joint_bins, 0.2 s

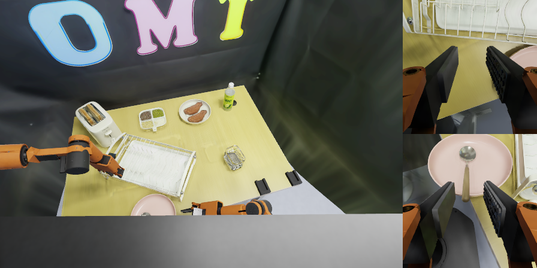R joints 99 -85 -125 -73 55 55 -71, 229 64 123, 8 73 -68, 99 -11 0, 32. L joints -146 -51 7 106 132 73 -65, 386 355 201, 11 6 -99, -20 -98 -8, 31. Torso joints 176. Base. Camera 58 2 983, 57 -2 -82, -1 -100 1

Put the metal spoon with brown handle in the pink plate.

123 140 134 105 128 141 136 119 128 128 128 128 128 128 128 113 128 128 128 128
